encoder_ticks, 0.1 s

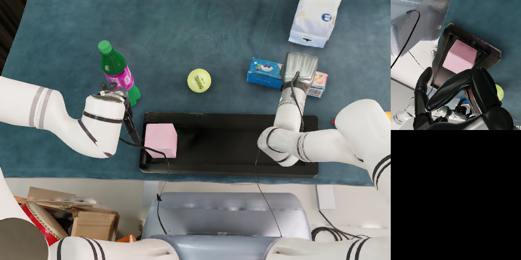R joints 64 -122 14 -46 -12 74 -44, 529 -184 31, 40 30 -87, 90 -29 31, 50, tips -18 89 125, -32 131 143, -31 76 88, -43 83 71, -60 84 59. L joints -63 -73 -35 -123 -42 88 61, 333 210 133, -14 -50 -86, 88 33 -33, 88, tips 30 73 134, 47 150 141, 41 79 87, 54 83 72, 65 80 56. Camera -18 -7 835, 43 9 -90, 2 -100 -9
2778,658,2205,1528,1911,2895,1543,50,-18,89,125,-32,131,143,-31,76,88,-43,83,71,-60,84,59,1331,1218,1646,644,1567,3051,2741,88,30,73,134,47,150,141,41,79,87,54,83,72,65,80,56

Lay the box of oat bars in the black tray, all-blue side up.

2779,658,2203,1528,1913,2896,1543,1,-18,89,125,-32,131,143,-31,76,88,-43,83,71,-60,84,59,1366,1232,1642,635,1592,3033,2718,94,30,74,134,47,150,141,41,79,87,54,83,72,65,80,56
